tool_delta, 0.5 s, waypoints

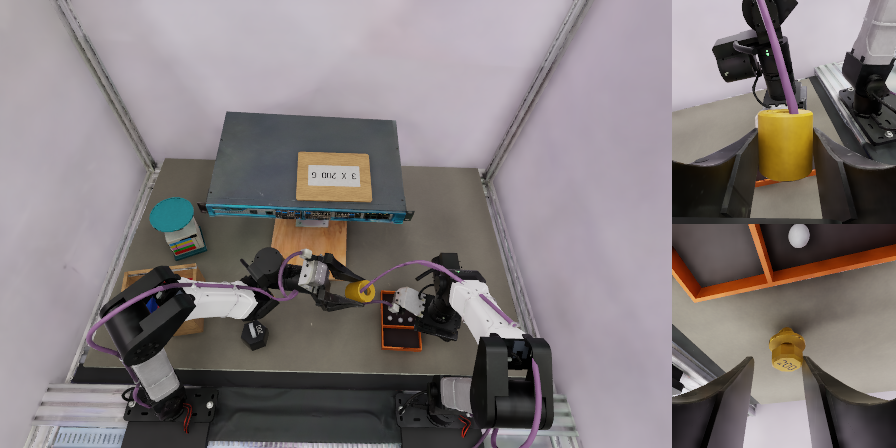R 299 918 318, 0 100 1, 27 -1 96, 44. L 70 740 336, 97 -13 -19, -17 17 -97, 46. Camera 964, 2 82 57, 100 -3 0

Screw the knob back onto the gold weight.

R502508508502499499501 L500500500500500500454
